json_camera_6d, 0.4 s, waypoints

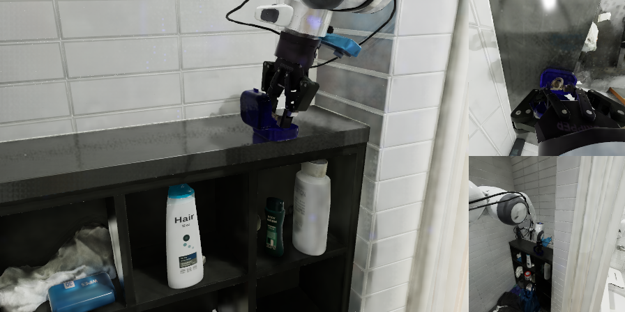R 85 -75 812, -21 88 42, 51 46 -73, 50. Camera 545, -1 -93 -36
{"arm": {"position": [0.085, -0.075, 0.812], "rotation": [0.835, -0.063, 0.546, 0.510, 0.462, -0.726], "gripper": 0.050}}

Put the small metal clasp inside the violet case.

{"arm": {"position": [0.079, -0.071, 0.820], "rotation": [0.837, -0.059, 0.544, 0.503, 0.476, -0.721], "gripper": 0.010}}
